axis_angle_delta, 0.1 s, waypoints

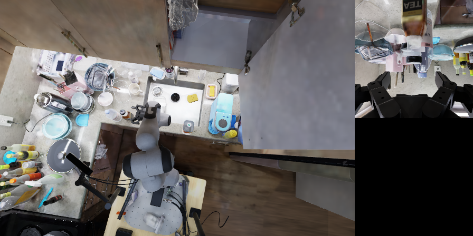R 342 307 249, 4 92 -40, -100 4 0, 77. Camera 162 -82 1532, 17 4 -99, 21 -98 0

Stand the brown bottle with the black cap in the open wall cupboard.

position: 0.3 0.2 -0.5; rotation: 0.56 0.58 -0.59 0.8; gripper: 7.7
